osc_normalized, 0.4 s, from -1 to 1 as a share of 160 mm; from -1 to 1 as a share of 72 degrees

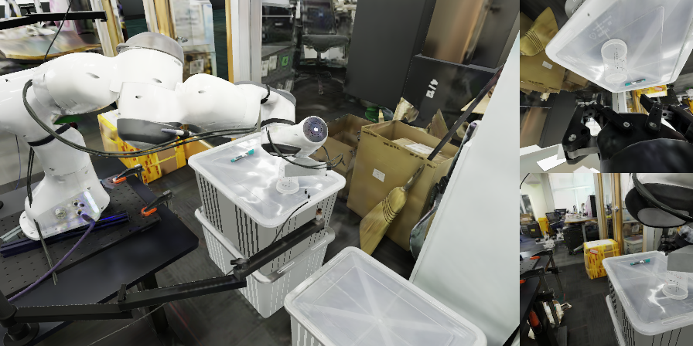R 657 -201 178, 44 61 -66, -80 60 1, 88. Camera -122 -879 792, 56 61 -56, 74 -67 1

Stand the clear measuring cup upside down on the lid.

done
